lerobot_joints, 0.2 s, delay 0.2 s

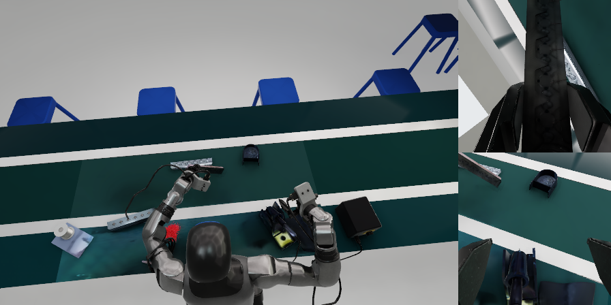R joints 12 -76 -73 -21 73 81 35, 233 -275 264, 76 32 -57, 38 -93 -2, 82. L joints -70 41 -46 16 42 3 -48, 440 71 131, 72 -26 -65, -46 51 -72, 35. Camera -98 -43 1153, 51 -3 -86, -9 -100 -2
{"right_j1.pos": 11.7, "right_j2.pos": -75.7, "right_j3.pos": -73.5, "right_j4.pos": -21.1, "right_j5.pos": 73.0, "right_j6.pos": 80.6, "right_j7.pos": 35.3, "right_grip.pos": 100, "left_j1.pos": -69.9, "left_j2.pos": 41.3, "left_j3.pos": -45.8, "left_j4.pos": 16.3, "left_j5.pos": 41.7, "left_j6.pos": 2.8, "left_j7.pos": -47.8, "left_grip.pos": 42}

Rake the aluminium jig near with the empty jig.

{"right_j1.pos": 11.7, "right_j2.pos": -75.7, "right_j3.pos": -73.5, "right_j4.pos": -21.1, "right_j5.pos": 73.0, "right_j6.pos": 80.6, "right_j7.pos": 35.3, "right_grip.pos": 100, "left_j1.pos": -80.5, "left_j2.pos": 40.3, "left_j3.pos": -52.7, "left_j4.pos": 27.3, "left_j5.pos": 52.2, "left_j6.pos": -7.3, "left_j7.pos": -41.9, "left_grip.pos": 0}
